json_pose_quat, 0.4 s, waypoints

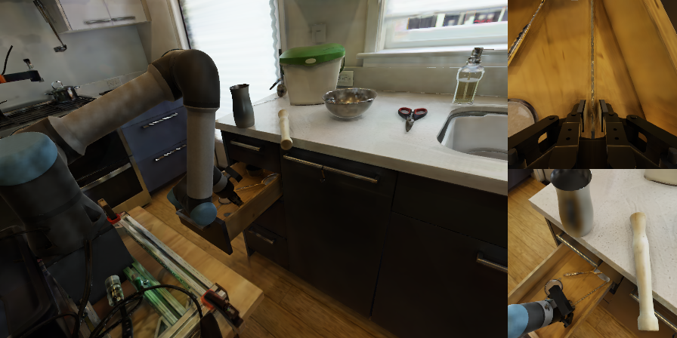R 520 8 -282, 44 -12 -89, -27 -96 -1, 17. Camera -5 -643 367, 60 62 -51, 65 -74 -14
{"arm": {"position": [0.520, 0.008, -0.282], "rotation": [0.029, 0.964, -0.133, 0.230], "gripper": 0.017}}

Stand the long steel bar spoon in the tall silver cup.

{"arm": {"position": [0.519, 0.008, -0.285], "rotation": [0.029, 0.964, -0.132, 0.230], "gripper": 0.011}}
